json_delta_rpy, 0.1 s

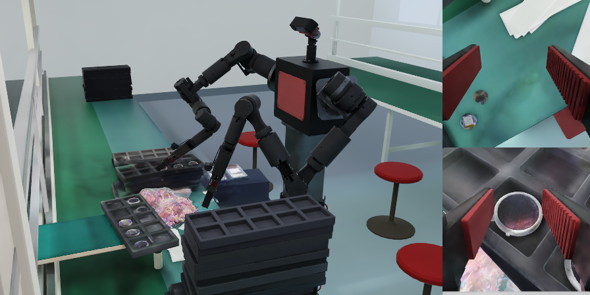R 500 -327 138, 54 -54 -64, -71 -71 0, 44. L 482 293 245, 29 -17 -94, -50 -86 0, 61. Camera 938 1675 970, -32 -88 -34, -94 34 0

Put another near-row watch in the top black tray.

{"right": {"position": {"x": 0.0, "y": 0.2, "z": -1.4}, "grip": 0.45}, "left": {"grip": 0.72}}
